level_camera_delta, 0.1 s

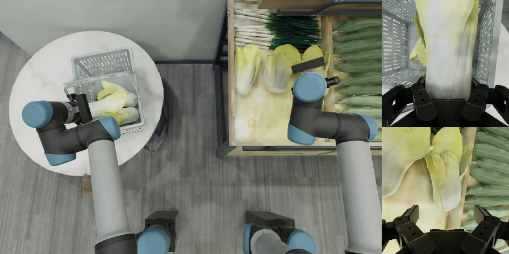R 447 811 347, 49 80 35, 83 -55 7, 85. L -408 928 286, 7 95 32, 25 29 -92, 54. Camera 1197, 0 97 23, 100 0 0

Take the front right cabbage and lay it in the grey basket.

R500500500500500500499 L497565527511498505461
